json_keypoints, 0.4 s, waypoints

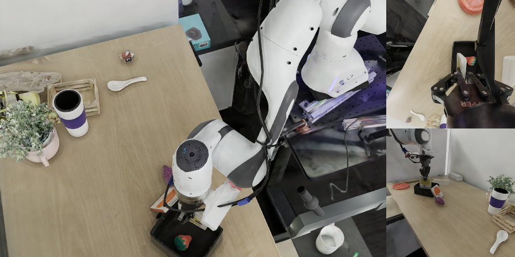R 585 330 130, -2 -3 -100, 80 60 -3, 14. Camera 744 774 1328, -18 -49 -85, -94 34 0
{"arm": {"points": [587.3, 333.0, 249.6, 571.6, 319.7, 130.1, 598.9, 340.3, 129.1]}}

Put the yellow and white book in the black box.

{"arm": {"points": [586.5, 332.5, 223.9, 578.3, 327.0, 103.9, 594.4, 338.9, 103.9]}}
